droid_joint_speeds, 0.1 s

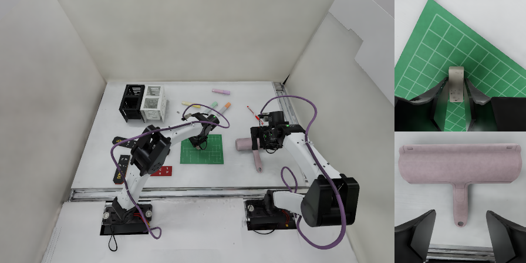R joints 0 72 50 -44 -1 -2, 254 -301 98, 41 2 -91, 4 -100 0, 70. L joints -49 130 101 -58 -24 -78, 327 4 20, 35 24 -90, 53 -85 -2, 19. Camera -110 19 852, 52 -3 -85, -4 -100 0

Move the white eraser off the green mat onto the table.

[0.00, 0.00, 0.00, 0.00, 0.00, 0.00, 0.21, -0.01, 0.01, 0.02, -0.02, 0.00, 0.03, 0.89]
